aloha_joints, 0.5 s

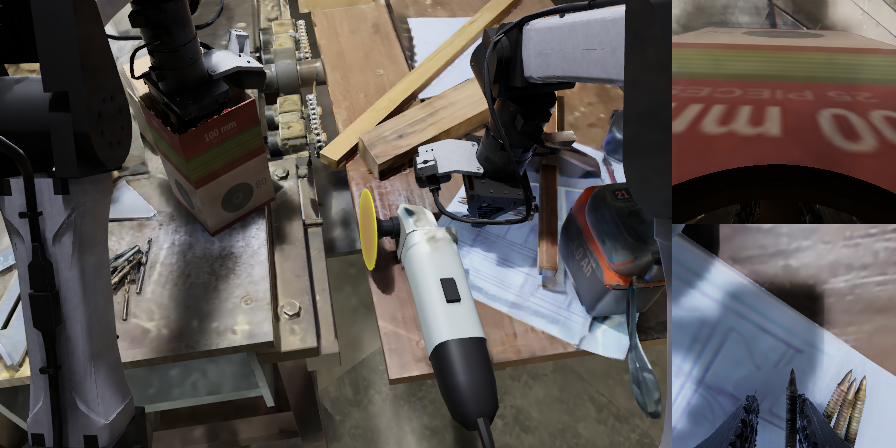R joints 15 127 94 -55 -8 -81, 402 -99 15, -1 14 -99, 100 9 0, 22. L joints 4 129 118 -81 0 47, 429 260 103, -3 0 -100, -69 -72 2, 22. Camera -83 0 567, 63 12 -77, 11 -99 -6
[0.069, 2.247, 2.064, -1.409, 0.004, 0.828, 0.23, 0.259, 2.208, 1.632, -0.964, -0.138, -1.412, 0.24]

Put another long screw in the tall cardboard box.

[0.069, 2.243, 2.065, -1.404, 0.004, 0.828, 0.24, 0.260, 2.226, 1.638, -0.962, -0.139, -1.411, 0.10]
